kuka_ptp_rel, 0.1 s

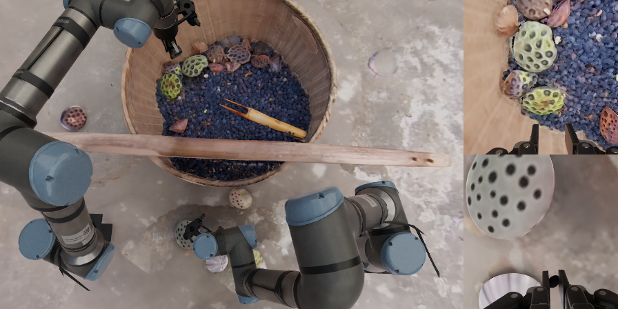R joints 14 -130 -114 -25 90 50, -5 39 69, 0 0 -100, 80 -59 0, 13. L joints -110 -121 -67 -85 95 34, 614 184 409, -2 9 -100, -81 -58 -3, 30. Camera 61 -68 1307, 23 4 -97, 4 -100 -3

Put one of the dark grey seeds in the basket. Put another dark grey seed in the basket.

R: GRIP(0.0)
L: PTP_REL {A1 0.57, A2 0.84, A3 0.22, A4 -0.60, A5 -0.26, A6 0.56}
L: GRIP(30.3)
